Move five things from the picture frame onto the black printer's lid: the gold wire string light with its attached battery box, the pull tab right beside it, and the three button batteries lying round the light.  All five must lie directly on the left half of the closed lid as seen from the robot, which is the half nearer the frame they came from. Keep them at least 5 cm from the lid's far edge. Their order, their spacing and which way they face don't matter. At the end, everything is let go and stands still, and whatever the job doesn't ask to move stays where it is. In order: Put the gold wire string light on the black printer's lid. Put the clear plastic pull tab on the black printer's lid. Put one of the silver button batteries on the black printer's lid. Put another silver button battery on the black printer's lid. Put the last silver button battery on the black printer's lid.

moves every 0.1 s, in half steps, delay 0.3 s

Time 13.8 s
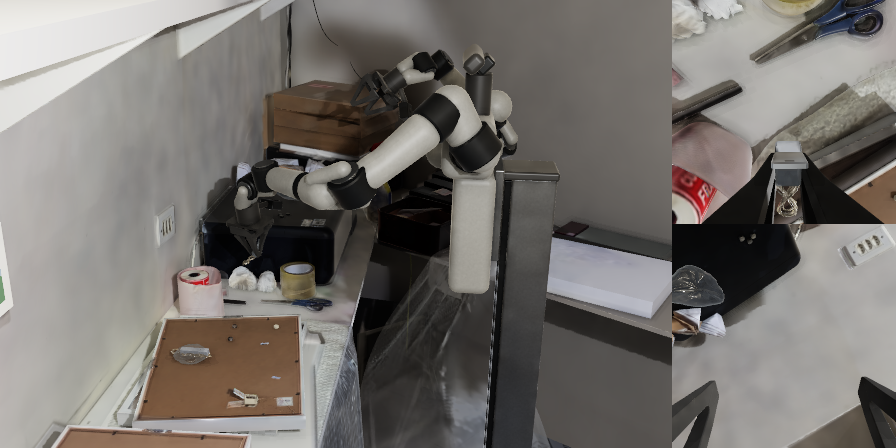C520 R514609763422562508458457420089e612636784 L452687709511598513581499441015e508619637

L581466656495540511490e511468620
L582466640494536513490e520468612
L580468622494532513490e526468599
L575470605494530513490e530468587
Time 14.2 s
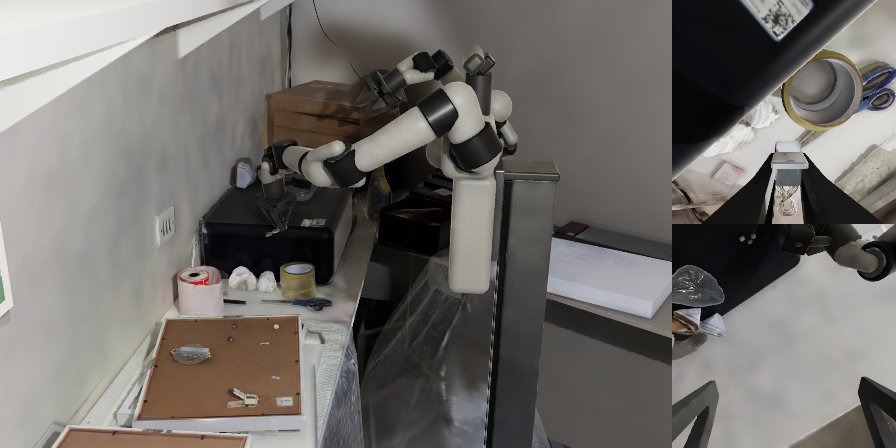C520 R514609763422562508458457420089e612636784 L466683743511599509563500422015e507615661

L564472584496526513490e530472572
L552478565496522513490e526476555
L539484547497516510490e522482541
L522492527497510506490e514488524
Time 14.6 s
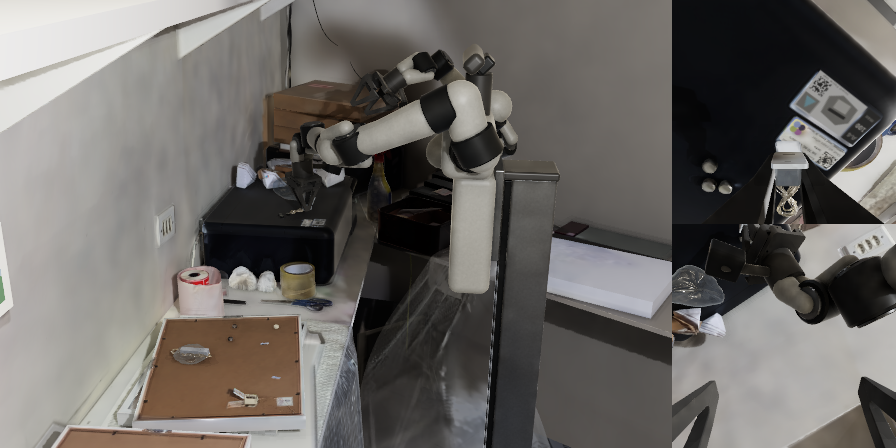C520 R514609763422562508458457420089e612636784 L481677766505600503546500411015e511610679

L508496511498506502490e506496511
hold
hold
hold
